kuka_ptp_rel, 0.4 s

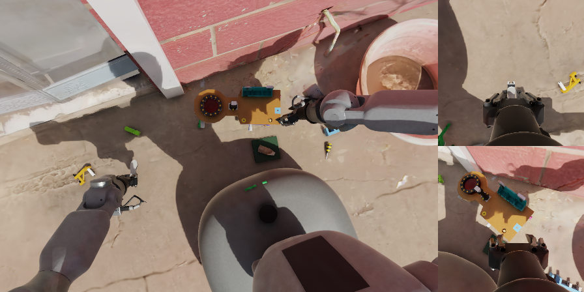R joints 14 36 -88 102 111 -27 27, 400 -182 162, 20 22 -95, 36 -92 -14, 66. L joints -2 -22 88 -82 90 -24 6, 365 445 78, 18 -4 -98, 26 97 1, 23. Camera 312 99 1142, 5 -2 -100, -32 -95 0

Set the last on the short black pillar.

R: GRIP(66.2)
L: PTP_REL {A1 0.16, A2 -0.20, A3 0.05, A4 0.15, A5 -0.06, A6 0.11, A7 0.02}
L: GRIP(0.0)
